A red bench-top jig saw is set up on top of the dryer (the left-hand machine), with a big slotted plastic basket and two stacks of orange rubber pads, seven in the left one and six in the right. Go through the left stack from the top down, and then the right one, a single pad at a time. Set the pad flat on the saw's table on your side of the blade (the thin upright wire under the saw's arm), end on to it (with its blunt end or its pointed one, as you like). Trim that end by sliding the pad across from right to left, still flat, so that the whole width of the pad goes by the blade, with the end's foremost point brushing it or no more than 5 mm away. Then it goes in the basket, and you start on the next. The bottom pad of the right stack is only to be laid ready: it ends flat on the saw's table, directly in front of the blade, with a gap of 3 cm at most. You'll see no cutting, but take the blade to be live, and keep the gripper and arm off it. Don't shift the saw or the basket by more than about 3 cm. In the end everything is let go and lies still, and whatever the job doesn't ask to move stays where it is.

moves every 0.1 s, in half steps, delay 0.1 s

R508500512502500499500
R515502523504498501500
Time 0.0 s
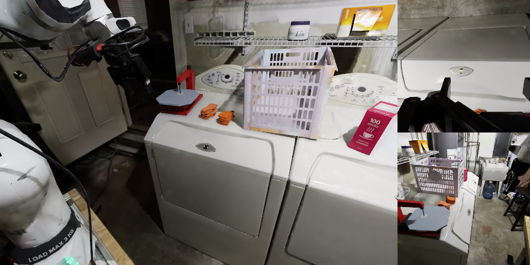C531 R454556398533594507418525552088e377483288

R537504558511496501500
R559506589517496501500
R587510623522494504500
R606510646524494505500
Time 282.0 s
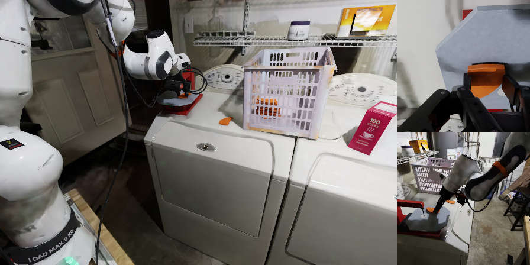C531 R477590490519585548407500536044e428486363

R490500486
R491500490
R491500492
R490502493
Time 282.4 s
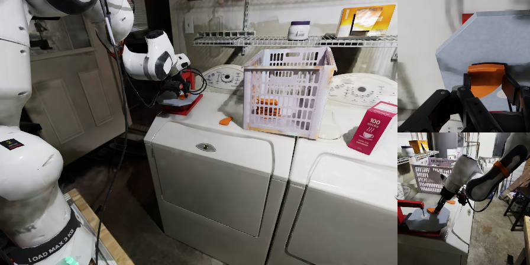C531 R476590489519586548407500536044e428485363

R490502493501498502490
R492502494
R495500497
R498500499
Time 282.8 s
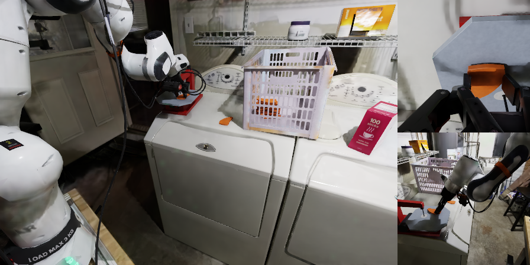C531 R475591489518586548406500535044e428485362

R498502499
R498502499
R496502499
R496502499
R496502501
R496502501
R496502501
R496502501
R488504503502498499490
R481506506
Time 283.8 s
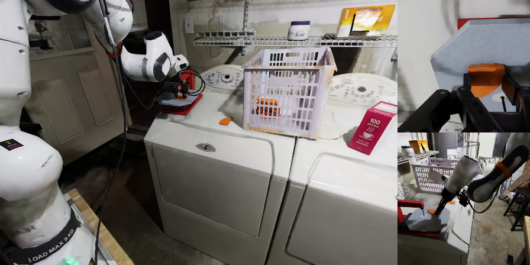C531 R474591488518586549406500535044e428485362

R475506507500496500490
R474504510
R472504510500496500490
R470504511
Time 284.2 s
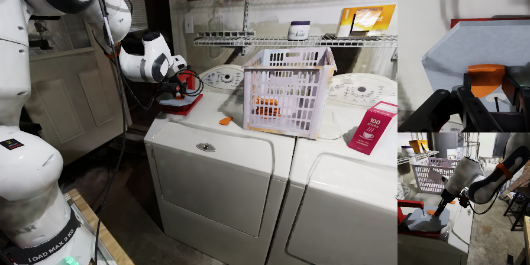C531 R472592489517585549406500533044e427485363

R472504510500496500490
R471504508
R471504508498496501490
R471504508
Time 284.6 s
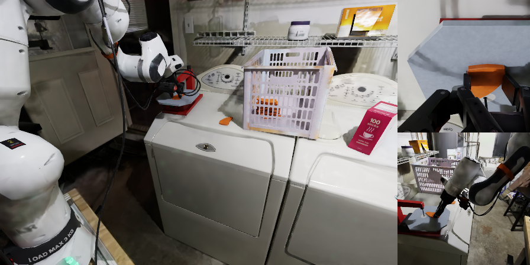C531 R468592490516585550405500531044e426485363

R471504508
R471504508498498499490
R471504508498498499490
R473504508
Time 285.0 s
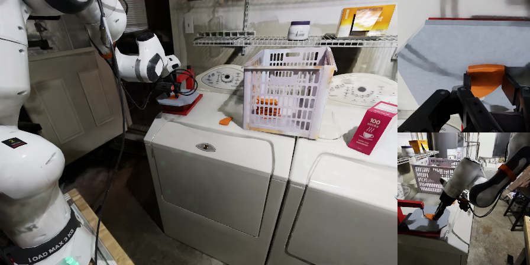C531 R464592492515585550404499530044e425485363

R470504511498498501490
R473504508498498501490
R483504507
R489504505
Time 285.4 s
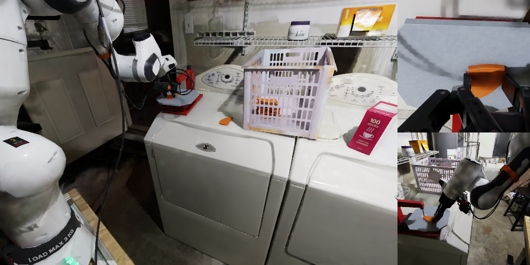C531 R460592493514585551404499528044e424485364

R490494495
R492482486
R499462467496498499490
R506446448493498498490
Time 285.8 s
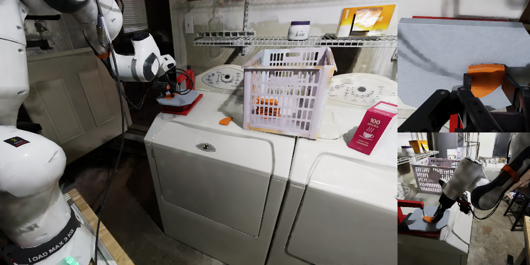C531 R458591493514585551404499527044e423484362

R529426425486494496490
R549412409481488493490
R574398404476482490490
R591388403474480491490
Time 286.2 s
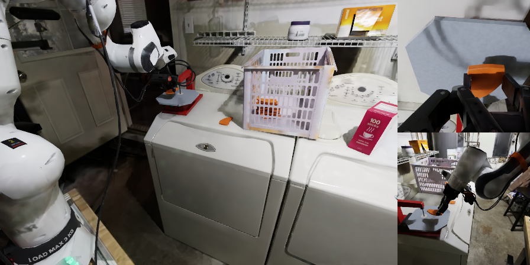C531 R463580485515587548403503525044e422479354

R610384410471476487490
R622380424471472487490
R632378439470468484490
R642382451470466484490
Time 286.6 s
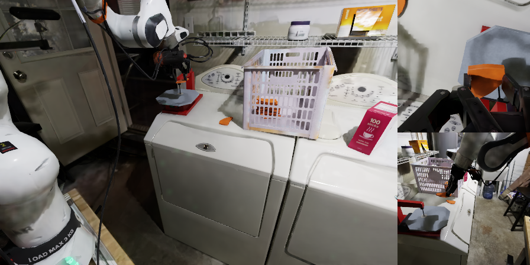C531 R480563471518591538402514513044e421475343

R653388460469464480490
R662392468469462478490
R673400478470462475490
R681408486469460473490
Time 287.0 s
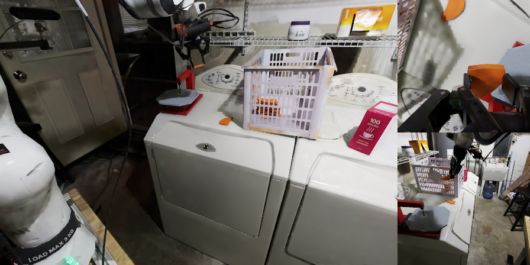C531 R501544461522593529403525494044e424475341

R690420494471460473490
R695428498471458473490
R696442502473458472490
R695452506474458474490
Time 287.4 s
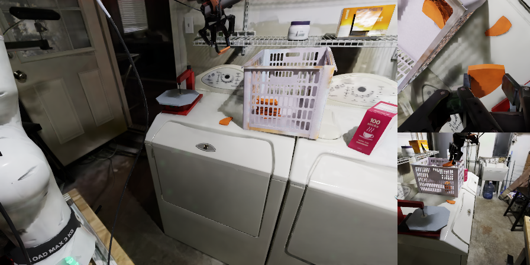C531 R527530456531592523411536472044e432479347

R686474511476456476490
R680490517476456476490
R662520522479454477490
R649540526479452479490
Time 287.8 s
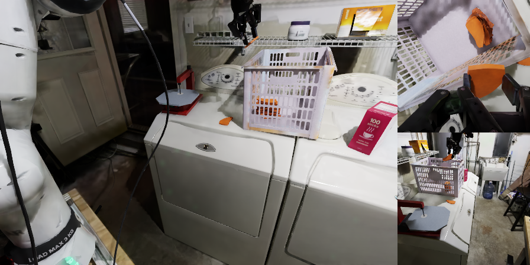C531 R552525454538590521424543451044e444488355

R625572531479452483490
R608592536479450485490
R584616540480450489490
R568630543481450491490
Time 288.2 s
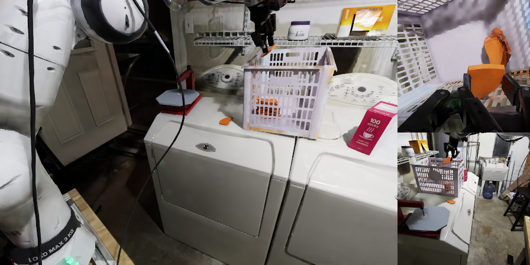C531 R569535455539590521442542430044e455499361

R553638539481450493490
R542642536480452495490
R529634527480456497490
R521628521480458497490
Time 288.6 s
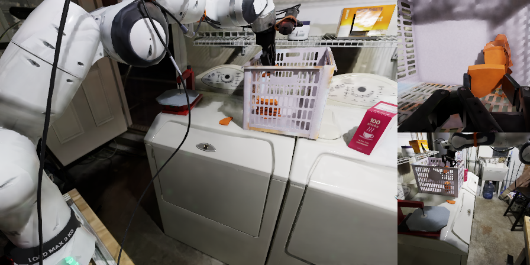C531 R574556458535591520460534415045e462510365

R512608513483466499490
R507590504485470500490
R504564501490478501490
R501546498494484500490
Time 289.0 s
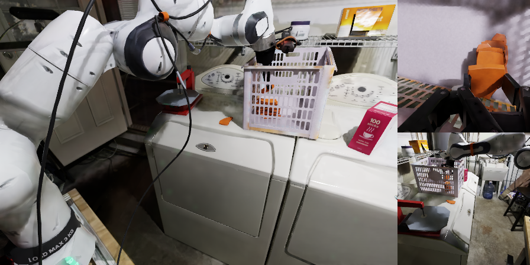C531 R575572458531593517474526407045e465516366

R502530499496490499490
R501520502498492499490
R499514504498494499490
R500510506
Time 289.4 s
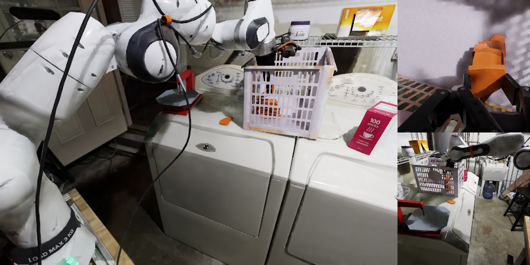C531 R575575457530594517478524405045e466517366

R499510504
R501510504
R501510504
R501508504
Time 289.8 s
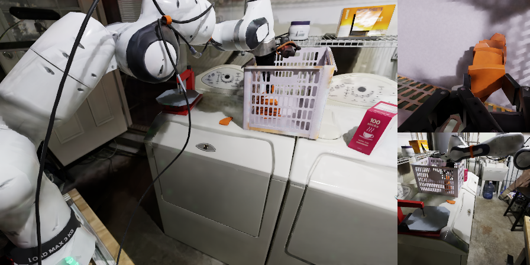C531 R575575458530594517479523405045e466517366

R503506503
R503504503
hold
hold
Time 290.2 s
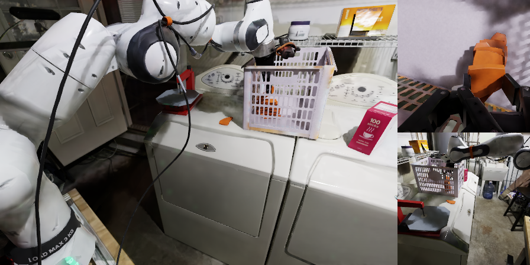C531 R575576458530594517480523405045e466517366

hold
R502500499500500500514
R502500499500500500514
R502500499500500500514
R502500501500500500509
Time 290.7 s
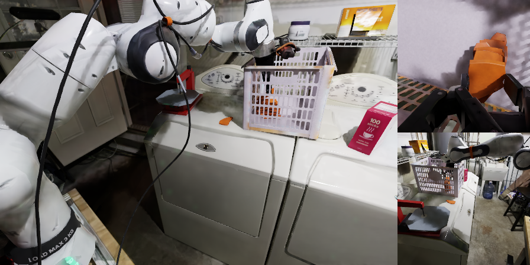C531 R575576458530594516480523405054e466517366

hold
hold
hold
hold
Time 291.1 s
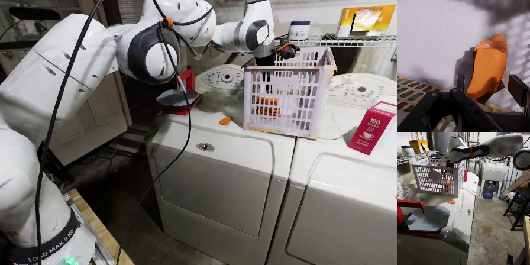C531 R576576458530594517480523405059e466518366

hold
hold
hold
R498476507504506501500
R499452513508512500500
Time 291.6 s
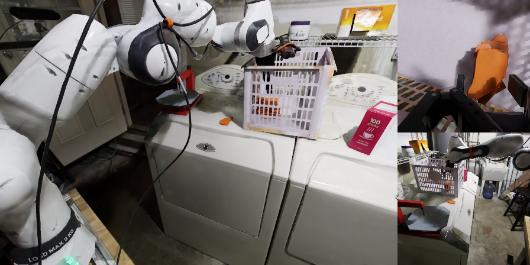C531 R576576458531594517480524405059e466518367

R497418518515522502500
R488396518521530502500
R475374515524538505500
R463362509526544511500
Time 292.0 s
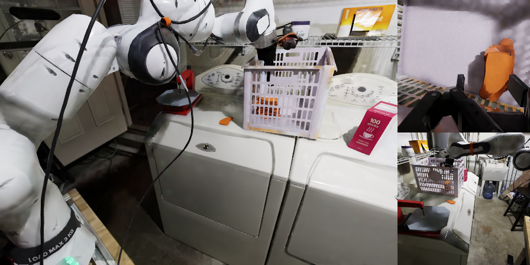C531 R577567460534592520475529408059e466518367

R444356499525548516500
R433356492524552520500
R418374488526554524500
R406390485524556526500
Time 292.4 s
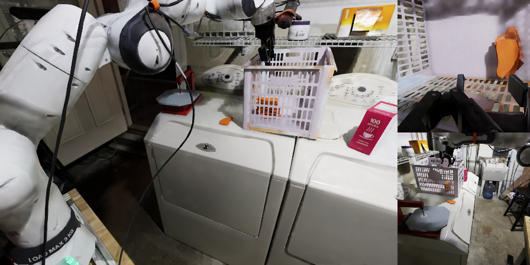C531 R572544462535590526454541421059e462511366

R391424483525560528500
R376452479523562531500
R360492476524564533500
R353518473527566530500
